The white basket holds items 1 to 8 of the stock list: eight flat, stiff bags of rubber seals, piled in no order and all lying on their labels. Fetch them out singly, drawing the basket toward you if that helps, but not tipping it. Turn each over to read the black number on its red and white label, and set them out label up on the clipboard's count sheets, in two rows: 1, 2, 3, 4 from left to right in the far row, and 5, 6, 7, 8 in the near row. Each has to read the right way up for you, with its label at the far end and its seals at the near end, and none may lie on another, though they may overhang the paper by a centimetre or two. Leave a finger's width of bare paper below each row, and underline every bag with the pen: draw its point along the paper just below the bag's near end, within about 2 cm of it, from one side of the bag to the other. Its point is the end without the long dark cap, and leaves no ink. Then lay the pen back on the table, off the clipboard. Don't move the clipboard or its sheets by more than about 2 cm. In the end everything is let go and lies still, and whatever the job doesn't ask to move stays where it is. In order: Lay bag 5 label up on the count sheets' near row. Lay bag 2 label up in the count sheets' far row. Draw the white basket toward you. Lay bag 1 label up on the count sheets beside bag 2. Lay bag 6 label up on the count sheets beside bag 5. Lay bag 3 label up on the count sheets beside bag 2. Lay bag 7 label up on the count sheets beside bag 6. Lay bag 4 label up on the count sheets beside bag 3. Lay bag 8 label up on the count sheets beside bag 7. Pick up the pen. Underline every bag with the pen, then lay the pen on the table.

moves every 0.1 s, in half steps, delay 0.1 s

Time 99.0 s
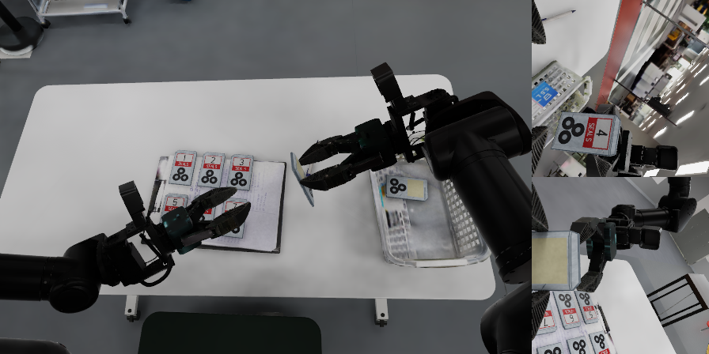C565 R504658318407529479497552586058e567610252 L485671315586505550542437434076e355632265

R456478505493504520490 L509482502510504483500
R454476508493504520490 L510478499510506481500
R456480507492504518490 L509480502508506483500
R469482506495504514490 L505486505507502486500
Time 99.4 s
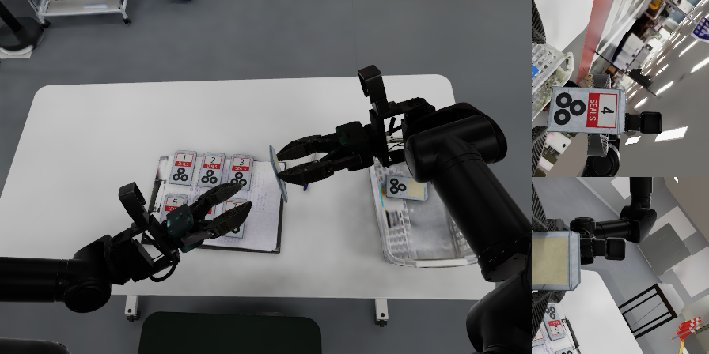C565 R495654320403514481492556583058e565613253 L486667315589490545530438427076e359637264

R484490502498502507490 L507480504508504483500
R496496501 L508480500508506482500
L505482505508504483500
L505486503507502488500
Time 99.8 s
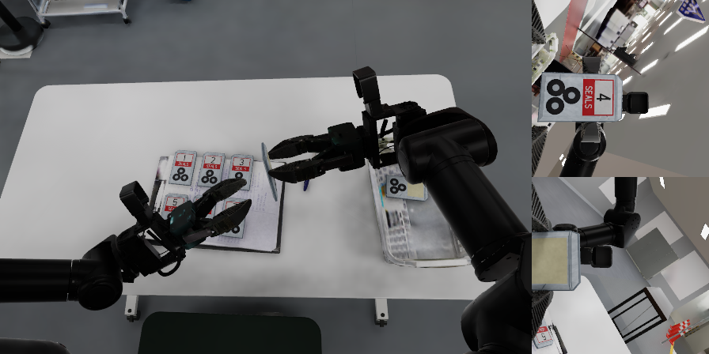C565 R492653320402510481490557582058e564615253 L488663315588477541520440423076e363640263

L505486503507502488500
L507484502507504488500
L507486502505504488500
L503486503505502488500
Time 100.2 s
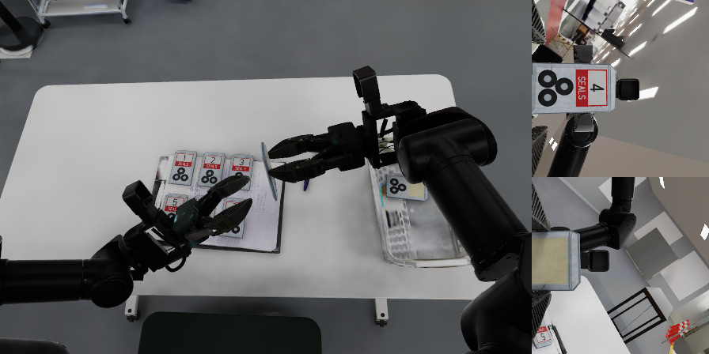C565 R492652320402510482490557582058e564615254 L489659315587466536511443419076e367643262

L501492504502500493500
hold
hold
hold
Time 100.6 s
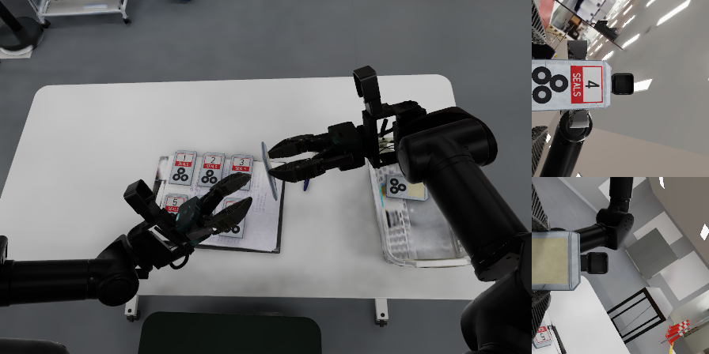C565 R492652320402509482490557582058e564615254 L489659315586464535510444418076e369644262

hold
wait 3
L514492505501492489500
L526484512503486481500
L535486508501486479500
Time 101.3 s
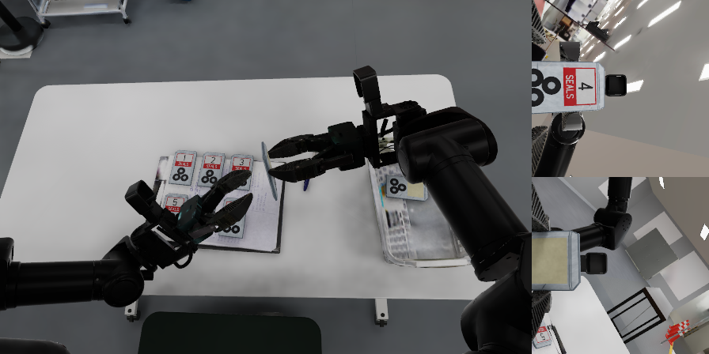C565 R492652320402509482490557582058e564615254 L492656316581457539510444418076e374647261

L526490514502486483500
L517494510501490489500
L508498506500494494500
L501500504501498498466
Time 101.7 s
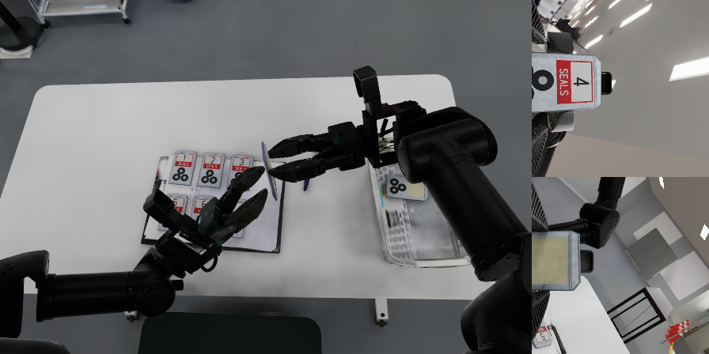C565 R492652320402509482490557582058e564615254 L496654318574450544510444418076e384652258

L500502500500500498466
L498502500500500500471
L502500500500500500486
L502500500500500500486
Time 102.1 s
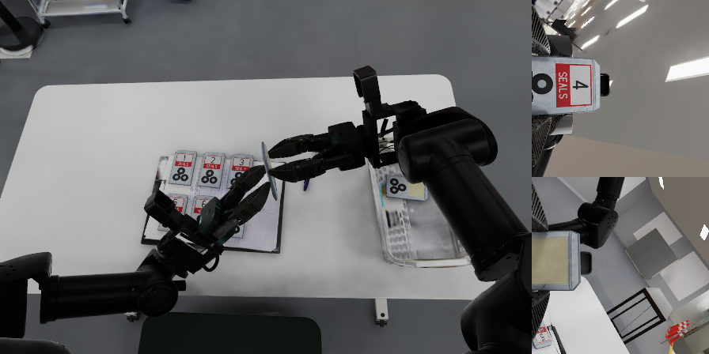C565 R492652320402509481490557582058e564615254 L496655319574449544510444418057e385652257

L501500498500500500486
R500500500500500500516
R500500500500500500515
R500500500500500500513
R500500500500500500506
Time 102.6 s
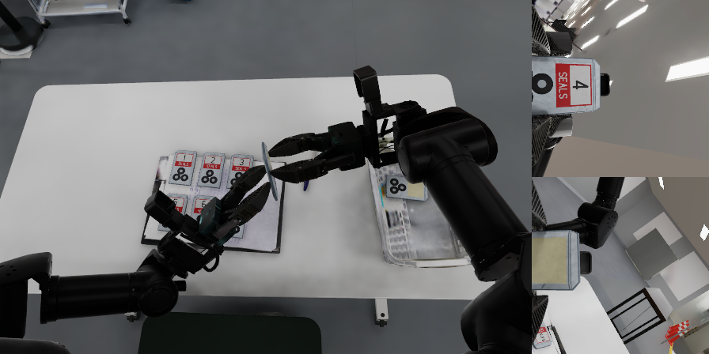C565 R492652320402509481490557582068e564615254 L496655318574449544510444418057e385652257

hold
hold
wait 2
R519506503501500496500 L490514501496498507490
R541512506503498489500 L481528499491496513490
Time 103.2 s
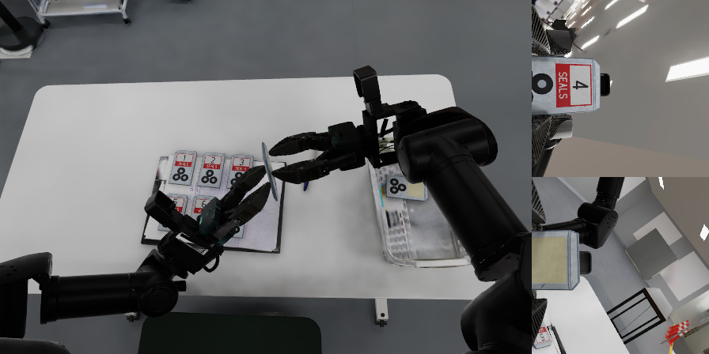C565 R493653320402510481490557582071e564614254 L496656318574451546512442419057e383652258

R558522510507498480500 L479536507488494519490
R565528512510496473500 L489536513486494524490
R552522509507498478500 L495522512488496519490
R550524508507498478500 L495522514487494520490
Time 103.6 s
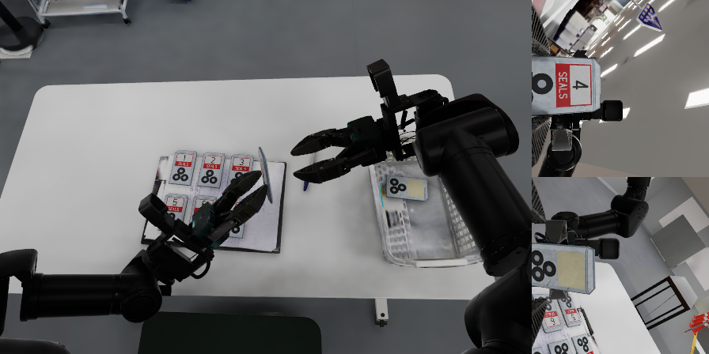C565 R504657322406526480497553584071e565612255 L493663320578467553524438426057e377649260

R559534505509494471500 L498530517482492525490
R545522505507496480500 L497518511490496517490
R543522508507498480500 L497516513490496517490
R555534506509496471500 L497532519484494527490
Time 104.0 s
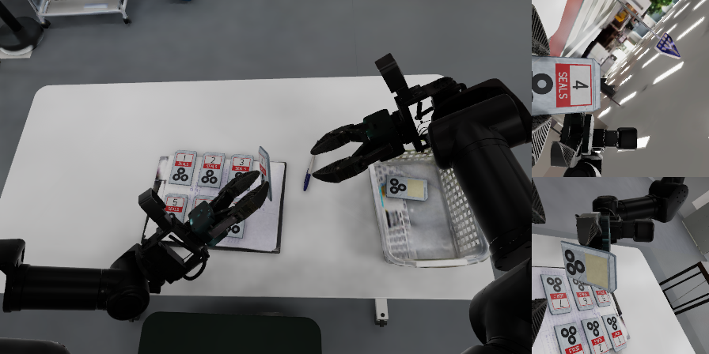C565 R513664323412543479503549587071e565609256 L493669323579485560537434434057e372645263

R545522505507496480500 L498518515490496519490
R543522506507496480500 L498514515490494517490e484484510
R557534506510496473500 L496532517482492525490e485480512
R543522506507498480500e504478501 L496514517488494518490
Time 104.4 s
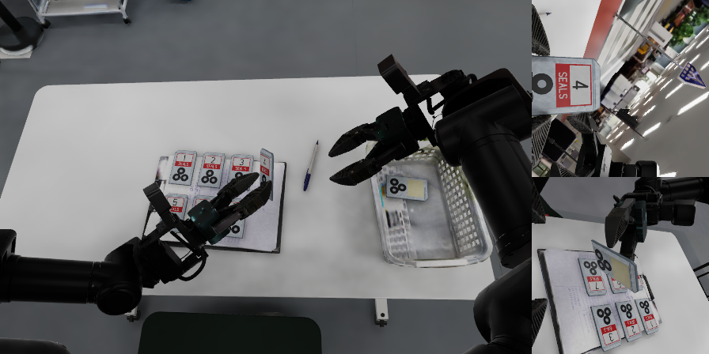C565 R522669324420557480508543590071e565607256 L493675326577502564550435442057e370641266

R545522505507498478500e504478501 L495510520490494517490
R559534505509494471500 L495530520484492525490
R543522506507496480500 L496516517490496517490
R543524506507498480500 L498514517490496517490
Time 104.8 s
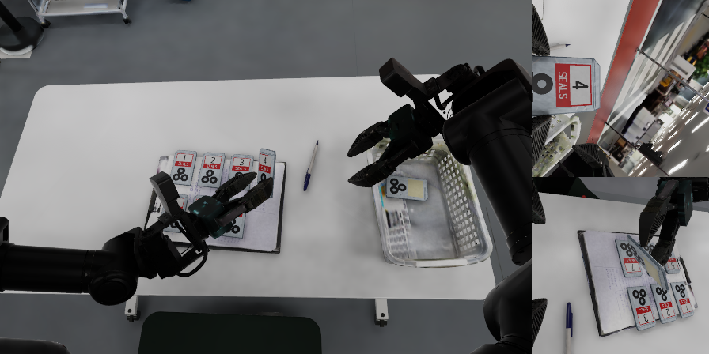C565 R532675326433572482513535593071e566604256 L492679329572521566562438451057e369637270

R557532506509496471500 L497530519484492525490
R542522502505496480500 L502512516490494517490
R540522504507496480500 L503510518490494517490
R557532506509496471500 L497528519484492525490
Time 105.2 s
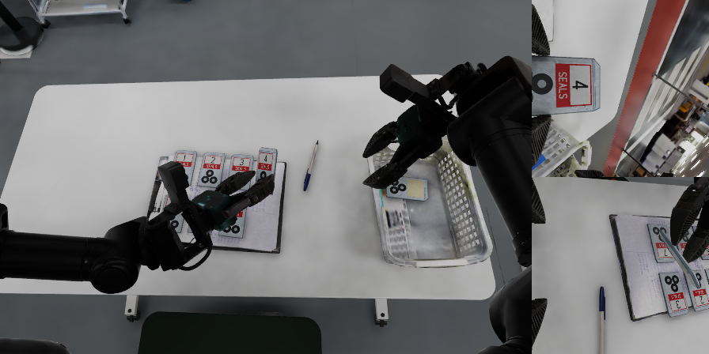C565 R541680327444582484515529595071e567603255 L491685332565536567572444460057e370634273

R542522504505496480500 L503510518489496515490
R540522504505496480500 L501510520490494517490
R555532506509496471500 L495530522484492525490
R540522502507496480500 L503512520490496517490
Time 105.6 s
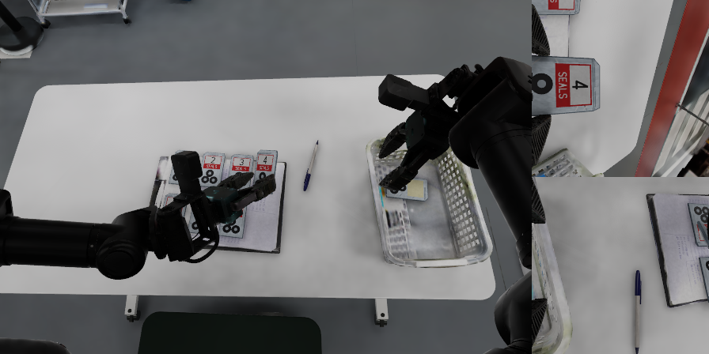C565 R551686329460591488517520596071e568602255 L490691334555553565582452470057e374630277

R542522502507496480500 L498512525490494517490
R557532506509496471500 L494530524484490525490
R539524500505496480500 L501514520490494517490
R539524500505496480500 L499512521490494517490
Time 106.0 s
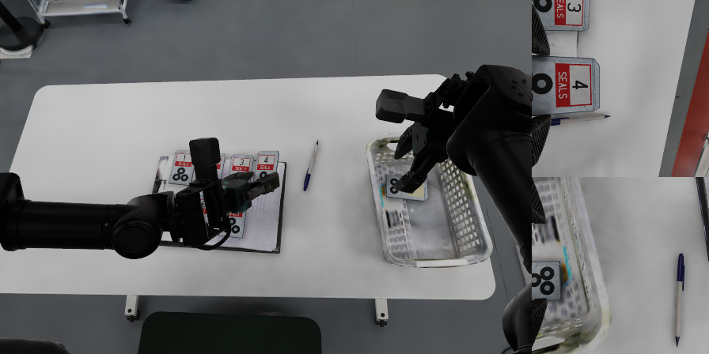C565 R561691330478597493517511598071e569602253 L491696338543567561590462478057e383626281

R549528506508496475500 L493524520485492522490
R542526502505496480500 L502514522488494518490
R527526499503498487500 L499510521493494514490
R520530499501498489500 L496510516495494512490
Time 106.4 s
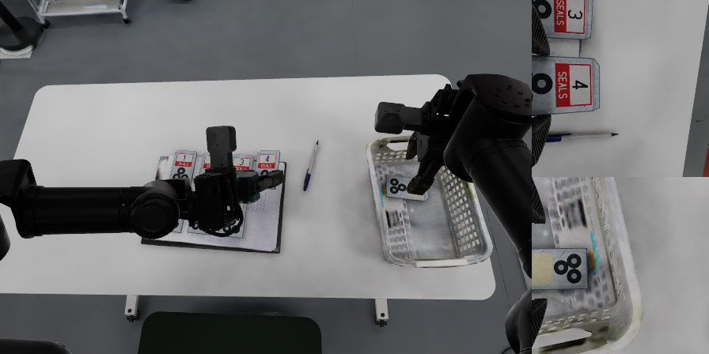C565 R569695332491600497516504599071e569602252 L490700340532576556595472485057e389624283

R515530496502498491500 L499508511494496510490e522502498
R510526498500498494500 L497506511494498508490
R510520498501500496500 L498506509495498505490
R508516500501500496500 L498504507497498505490
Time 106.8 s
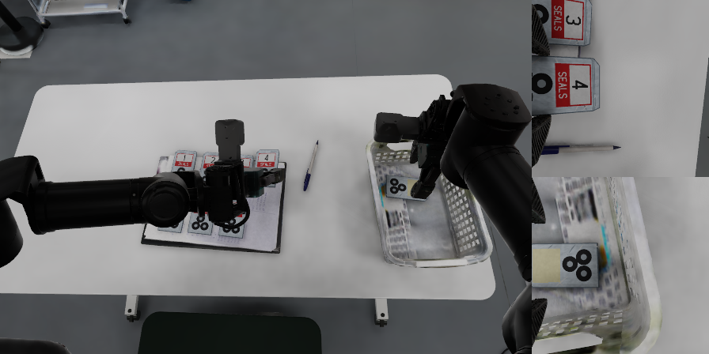C565 R572700332496600499515502599071e569603252 L489703342525581554597478487057e394624284

R508516498 L500502506497498505490
R506516499501500496500 L500504508
R506516499 L500504508497498503490
R503512497499498496500 L498502507
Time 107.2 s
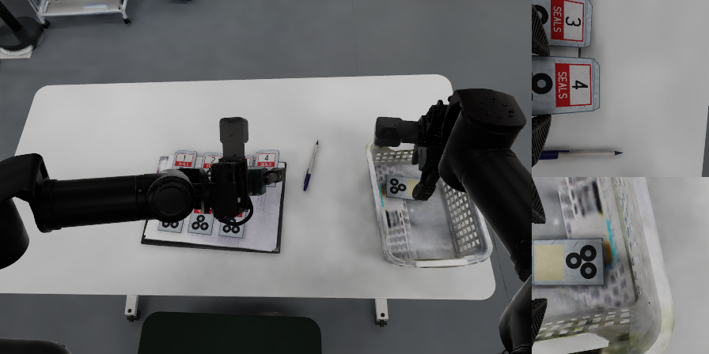C565 R574703332499600500516500599071e568604253 L489704342522582552598481489057e396623284

R501508498 L500498506
R498504499 L499498504
hold
hold
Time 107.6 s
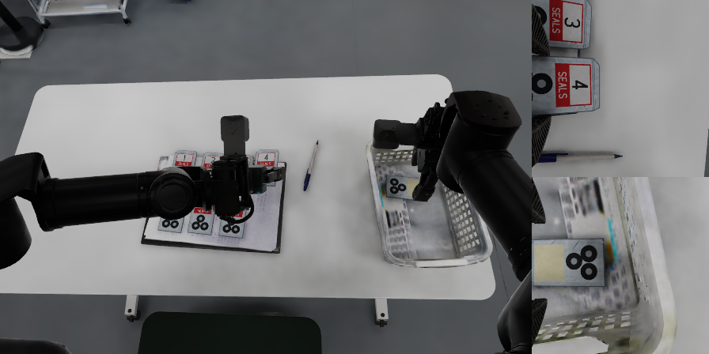C565 R574704332500600500515500599071e568605253 L489704343521583552598482489057e397623284

R502520500
R506538500
R508548498 L502512501
R508548498 L506528499
R504536499 L505538497
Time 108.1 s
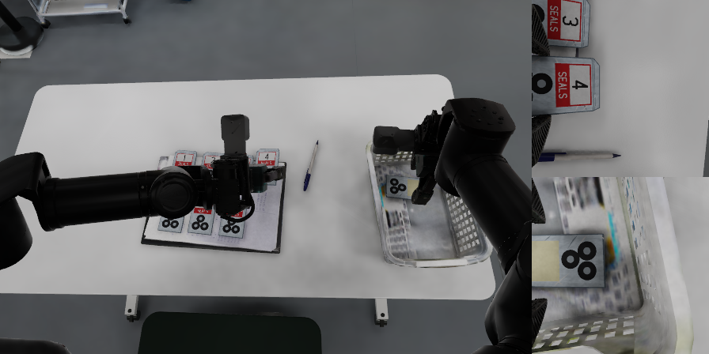C565 R576712332500600500515500599071e566608255 L490706343522583552598481490057e398624284

R501526498 L503538495
R502514500 L500524500
R500508500 L500514498
R500502500500502502471 L500506500500500500514e500512494
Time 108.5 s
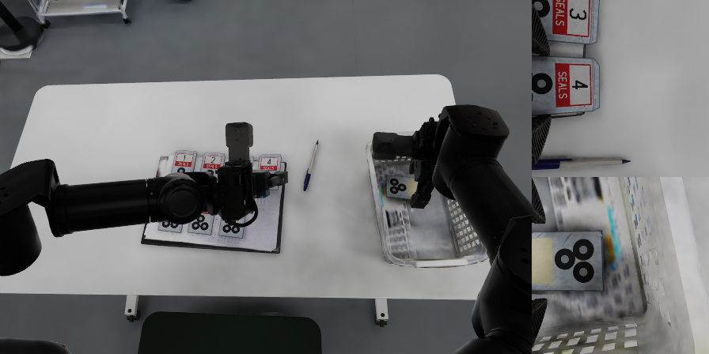C565 R576716332501600500515500599071e564610257 L491711343521583551598481490057e401626282

R498502500500500502471 L500504498500500500507e500512494
R500500500500500500476 L498504499500500500505
R502500500500500500486 L496504501
R500500500500500500486 L496504499
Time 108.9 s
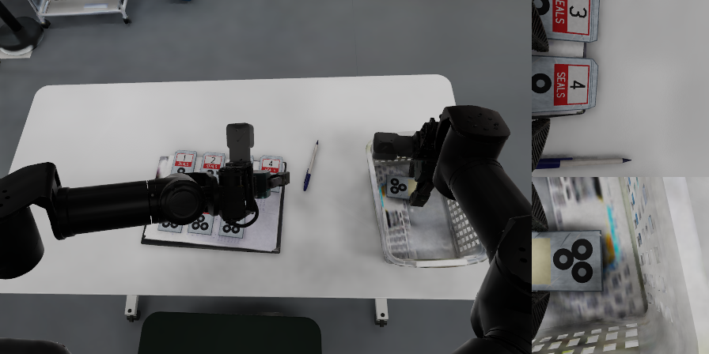C565 R576716332500600500515500599058e564610257 L491711343522583552598481489064e401627282

R500500500500500500486
R496474499503498503490 L494484500
R494448500508496506490 L492466500
R494428500515494511490 L498462492493500489500
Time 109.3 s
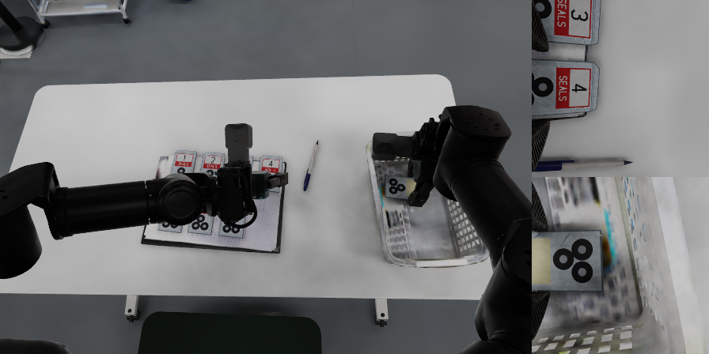C565 R575713332498600501514499599058e566609255 L490710343521583552598482489064e399627282

R489424497519490516490 L504468483486502479500
R489434497516490514490 L499480482484502479500
R489434499519490516490 L501480479484502477500
R483430498523488519490 L504476474481504474500
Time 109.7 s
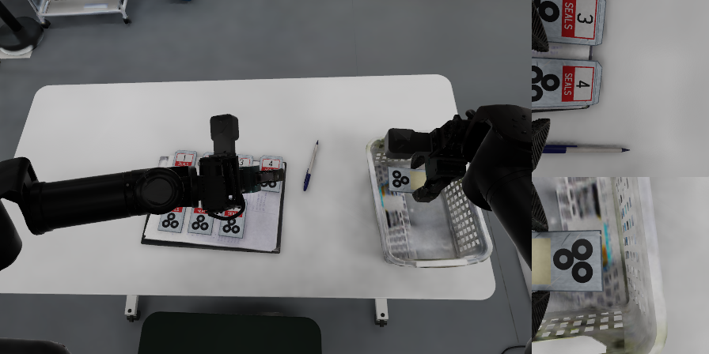C565 R572700331488599512507489599058e573602244 L490704340532584544595469491064e391625283

R493444496518492514490 L499480480486502479500
R493444496516492513490 L499480482486502479500
R481434497521488517490 L505478472481504474500
R491442498518492514490 L498482484487502481500
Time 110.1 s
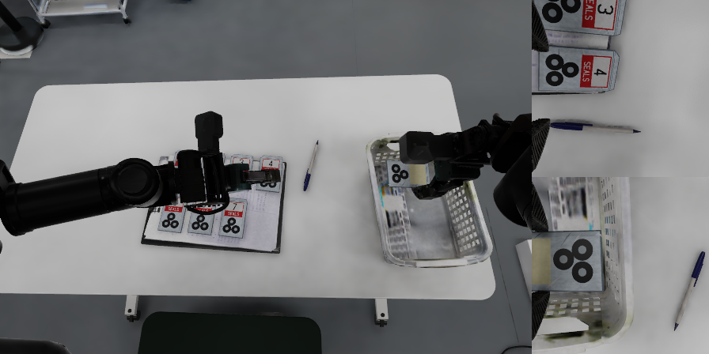C565 R568689331475594523501477597058e577598236 L490700335547582533588452493064e382626282

R486448493518490514490 L497478482486502479500
R463442493523486519490 L504474468480504470500
R481462490516492513490 L496484485487502483500
R469486485513492511490 L497486486488502485500
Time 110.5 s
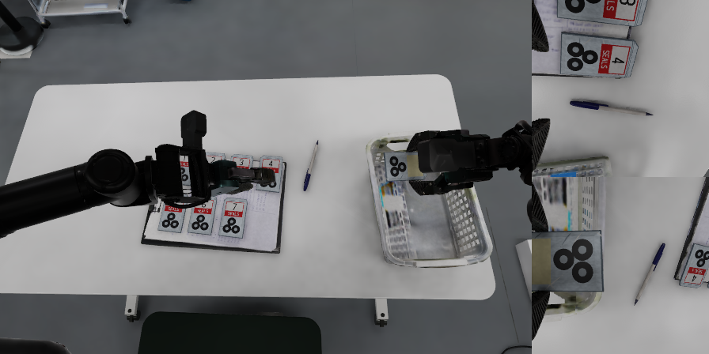C565 R564677329462586534497462593058e579595228 L489696330561576522578438498064e375626280

R442492482517488516490 L504478476484504477500
R451496477514490515490 L495484487485500481500
R451502477514492513490 L494486485485500481500
R438502477516490514490 L499480480484502477500
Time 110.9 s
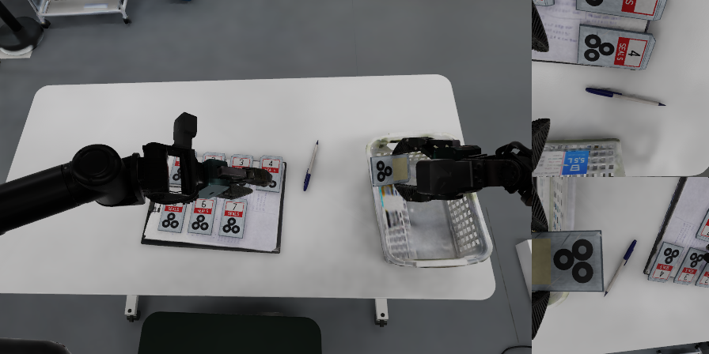C565 R553675327451577541495450587057e580594224 L491692325573568512568427504064e371627278

R437506473514490515490 L494484485487502481500
R440506474514490515490 L496484485487502481512
R435504473516488514490 L499480482484502477512
R440504474514488513490 L496486485484500479510
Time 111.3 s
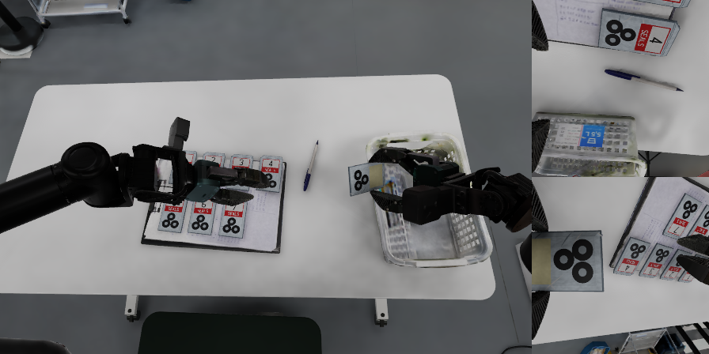C565 R541675324441567545495441580057e580594221 L490688321581558505557419510068e369628276

R440504474514490515490 L496486485484500479505
R434504476517488516490 L497482480482502478500
R436508475514488515490 L496484485485502481500
R434506478516488514490 L496484485485502481500
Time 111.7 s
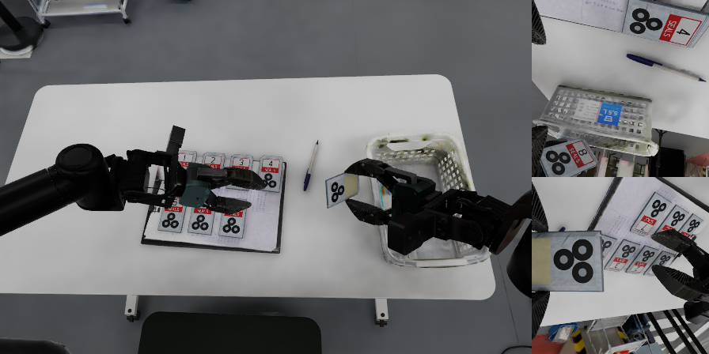C565 R528675319431554548495431572057e580595222 L490685317589545498544413519076e368630275

R430504477517488516490 L497482480484502477500
R431504474514488515490 L498486484484502479500
R434504476514488515490 L501484481484502479500
R430502475517488516490 L501480481484502477500
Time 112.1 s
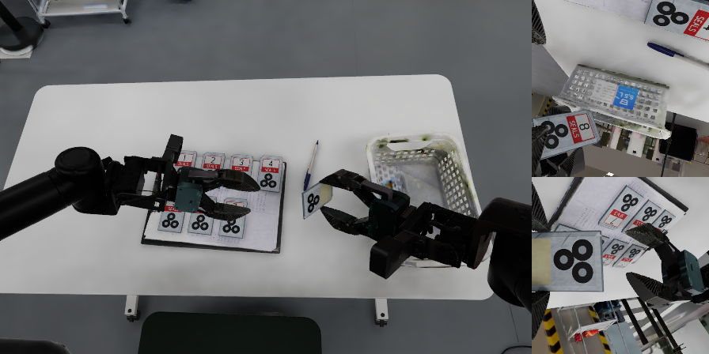C565 R516676316422541548498422563057e580599225 L489681313595530492531409528076e369632274

R434504476514488515490 L499484482485502481500
R443504479512490514490 L500488485487502483500
R450502484511492512490 L502486485490502484500
R459504486508492508490 L501492487491500488500
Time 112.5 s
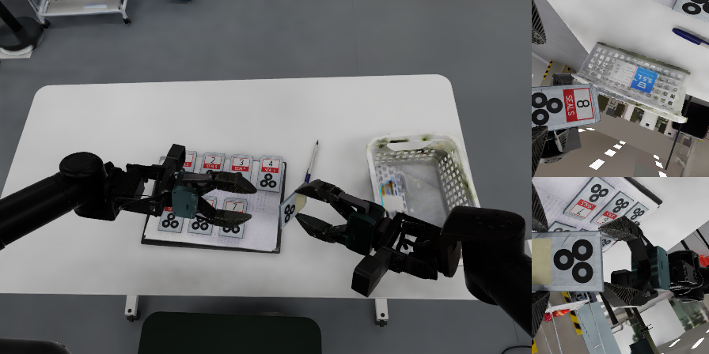C565 R502676311415526546503415553057e578603229 L489677309598514487518409538076e372635273

R468502490508494506490 L500492492491500490500
R473500492506496507490 L502492493494502491500
R480502493505498505490 L503494495496502493500
R484502494 L503496495
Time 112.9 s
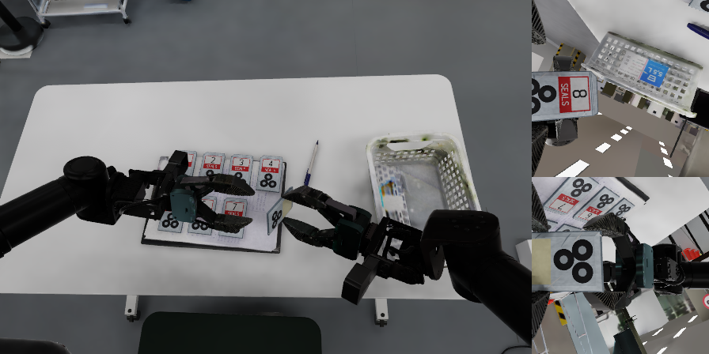C565 R497676310413521544504413549057e577605231 L489675308599508486513410542076e374636272

R491502496 L502496491494500493500
R496500499 L501490489491500490500
L501490487491502488500
L501490489493502487500
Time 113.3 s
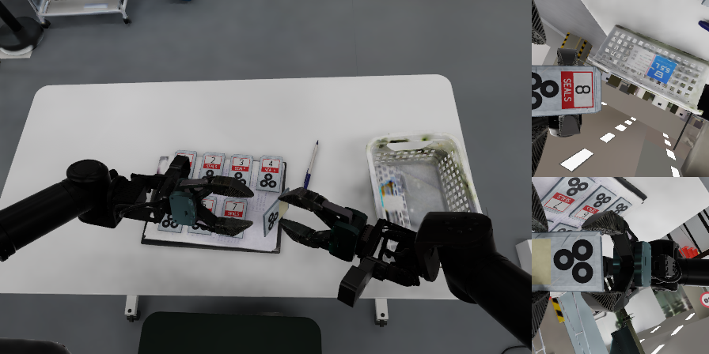C565 R496676309412520544505413548057e577605231 L489674306599502486508411546076e375637272

L501496496497500495500
L502500500
hold
hold
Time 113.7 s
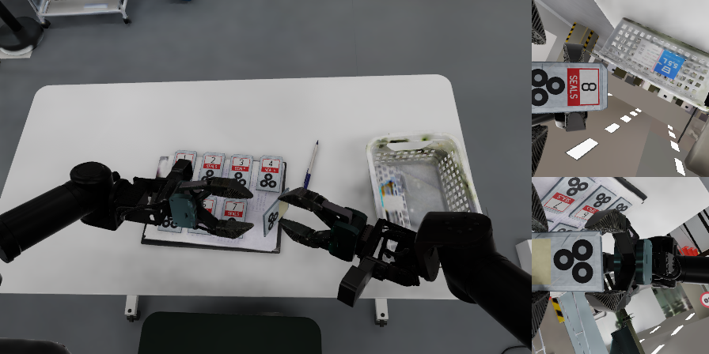C565 R496676309412520544505413548057e577605231 L489673305599498485505412548076e377638272

hold
L516498498
L534496495500502498500
L541494492
L538496494
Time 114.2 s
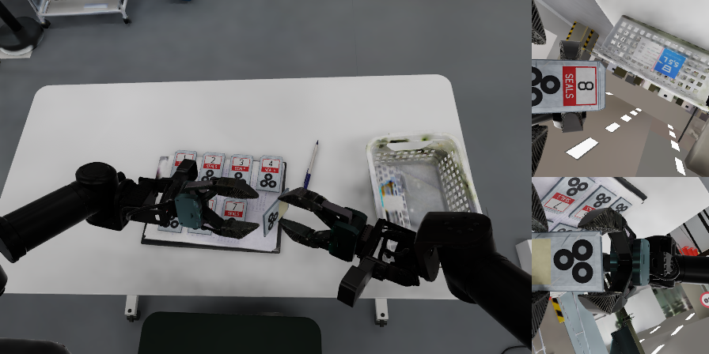C565 R496676309412520544505413548057e577605231 L494672304599496485504412548076e380638272

L522500498
L514500498
L506500499500502500467
L504500499500502500467
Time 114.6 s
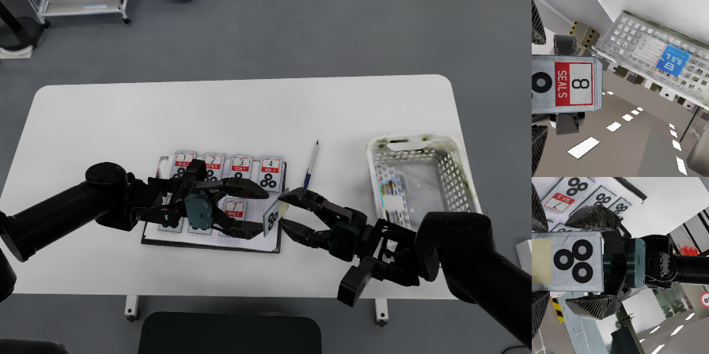C565 R496676309412520544505413548057e577605231 L497672304599497485505412548073e383639273

L502500500500500500472
L502498500500500500486
L502498500500500498486
L502498500500500498486
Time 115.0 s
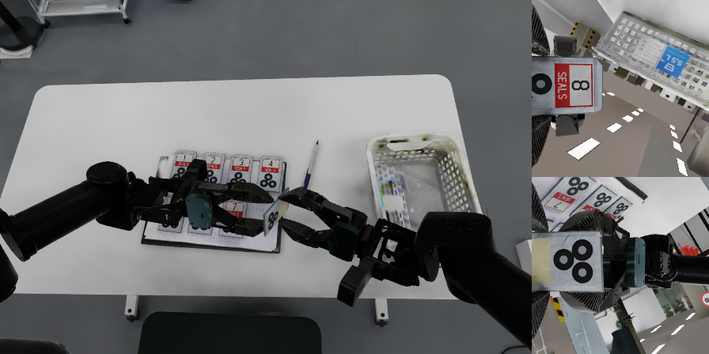C565 R496676310413520544505413548057e577606231 L497673304599497484505412548057e383639273

R500500498500498502516
R500500498500498502516
R500500500500500500513
R504500501500500500506
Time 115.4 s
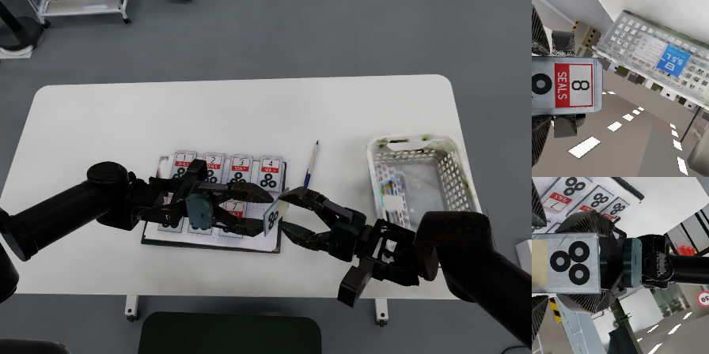C565 R495676309412519544505413548070e577606232 L497672305599496484504412548057e384639273

hold
R502500501
R500500502
hold
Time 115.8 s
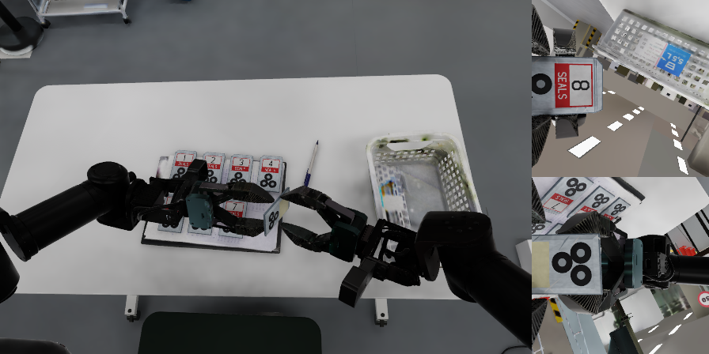C565 R496676309412519543505413548071e577606231 L497672305599496484504412548057e383638273

R513502503500498492500 L486506502504502507490
R526506504500498484500 L474512505510502514490
R530510521500496475500 L474518511514500523490
R525518535500492467500 L484522508518500529490
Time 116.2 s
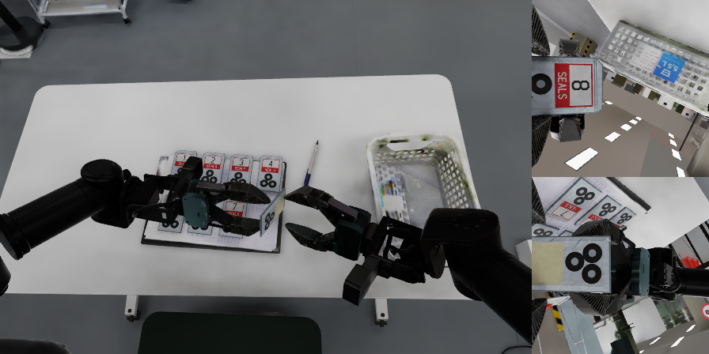C565 R499678309413527541497413549071e577604231 L495675305599505484511411544057e379637273

R520516546501492465500 L490518502520502530490
R516518547502492467500 L492518502521502532490
R513518544500490467500 L494518501519502532490
R511520545500490467500 L496516499518502530490
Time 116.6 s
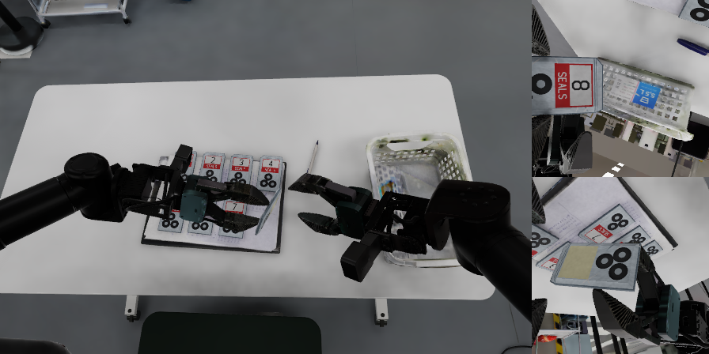C565 R503683316420549535472418549071e577603234 L493680307595529486532411532057e370633274

R512518548502490467500 L494518501520502530490
R514520546501490465500 L493520504521502532490
R514518546501490465500 L495520503519502532490
R511518545500490467500 L494520501518502530490
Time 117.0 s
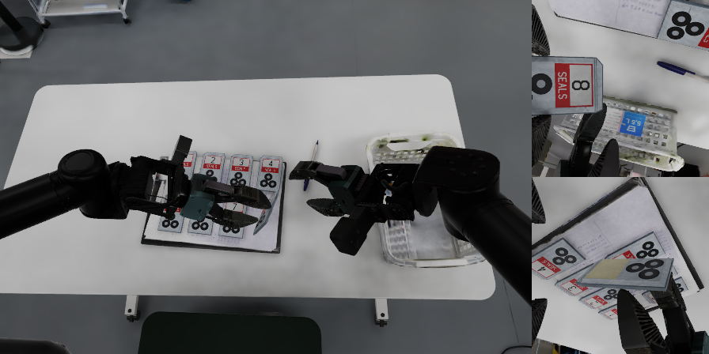C565 R506689324433568529448428547071e575603240 L492685308585552491553417520057e367629275

R511520545500490467465 L494522501520502530490
R512520546499490465465 L495522503521502532490
R512520546499490465471 L498520500519504532490
R509520545502490467487 L500518500518504530490
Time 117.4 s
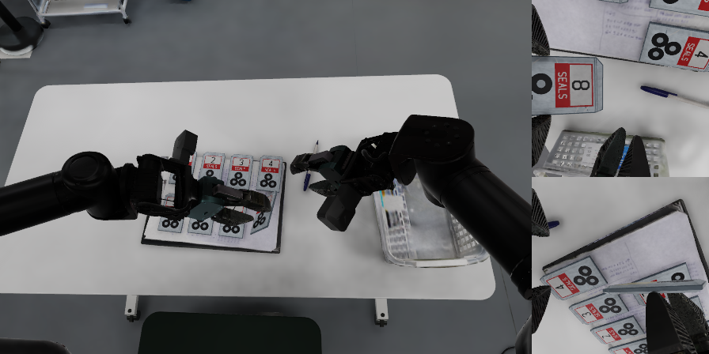C565 R510694334452585524427447543040e569604251 L490691309568573500573432508057e369626278

R513524542499490465500 L499520502518502530490
R513524542499490465500 L497520503519502532490
R511522545499490465500 L498520500521502532490
R511522543499490465500 L499520502520502530490
